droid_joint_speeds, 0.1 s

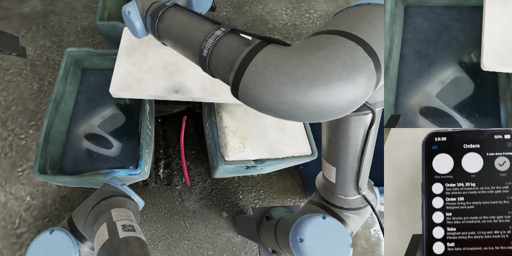R joints -53 -128 -69 -83 67 113, 697 -72 600, 12 -41 -91, -96 -27 0, 73. L joints -46 -52 -110 -86 70 39, 371 348 886, 48 -1 -88, 0 -100 1, 88. Camera 78 6 1193, 38 -4 -92, -5 -100 2

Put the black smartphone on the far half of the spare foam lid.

[0.00, -0.28, 0.25, -0.02, 0.00, 0.05, 0.62, 0.00, 0.00, 0.00, 0.00, 0.00, 0.00, 0.00]
